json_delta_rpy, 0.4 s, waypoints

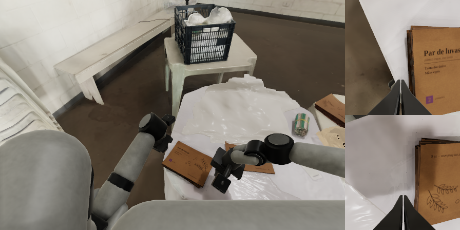R 345 -98 35, 2 29 -96, 53 81 26, 1. L 455 93 34, 17 -34 -92, -58 -79 19, 1. Base. Camera 65 58 630, 70 1 -72, 0 -100 -1

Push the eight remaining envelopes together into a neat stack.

{"right": {"position": {"x": -4.8, "y": -7.5, "z": 44.7}, "rotation": {"roll": 0.1, "pitch": -10.5, "yaw": 0.1}, "grip": 0.35}, "left": {"position": {"x": 3.6, "y": 4.0, "z": 43.0}, "rotation": {"roll": -0.9, "pitch": -10.2, "yaw": -0.1}, "grip": 0.35}}
